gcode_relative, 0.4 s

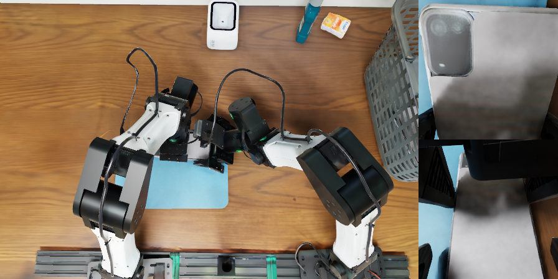R 311 73 23, 9 80 -59, 99 -13 -2, 93. L 322 133 16, -1 2 -100, 99 -12 -1, 76. Camera 41 60 919, 31 -1 -95, -5 -100 0

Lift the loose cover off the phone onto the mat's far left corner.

T1 G91 G1 X0.0 Y0.0 Z0.0 A0.0 B0.0 C0.0 S93.4
T2 G91 G1 X0.2 Y0.0 Z0.0 A0.0 B-0.1 C0.0 S62.1
